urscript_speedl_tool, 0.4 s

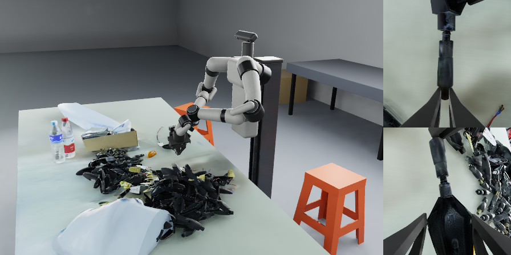R -94 751 1794, -42 54 -73, -74 -67 -6, 48. L -67 750 1685, -6 95 31, 94 -5 35, 8. Camera 830, 0 34 94, 100 0 0

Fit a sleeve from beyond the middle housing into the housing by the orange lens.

speedl(in_tool([0.003, -0.001, 0.003, 0.00, 0.00, 0.00]), a=5) # right
rq_move(242) # right
speedl(in_tool([0.018, 0.000, 0.009, 0.00, -0.01, -0.01]), a=5) # left
rq_move(255) # left
